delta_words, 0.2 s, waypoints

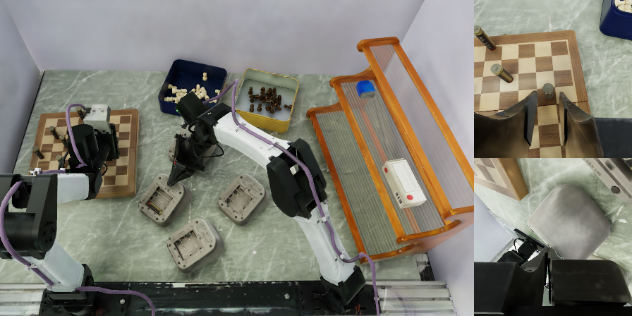R -129 887 461, -58 79 -19, 81 57 -9, 0. L -314 898 592, 1 39 92, 100 0 0, 29. Camera 968, 4 86 51, 100 -5 0

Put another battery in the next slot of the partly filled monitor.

R right 17 down 25 away 2 tipright 2 L up 8 away 4 tipaway 2 open 1
